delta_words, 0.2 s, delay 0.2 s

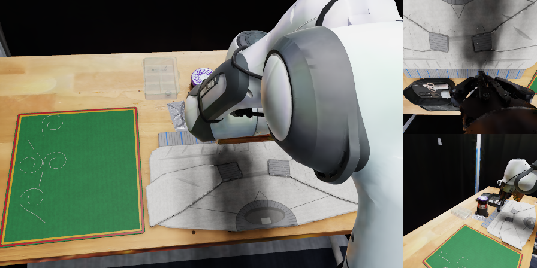R 124 804 578, -1 99 14, -99 1 -12, 0. Camera 856, 6 81 58, 100 -8 0

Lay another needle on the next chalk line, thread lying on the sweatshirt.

R right 1 down 18 away 20 tipaway 1 close 1
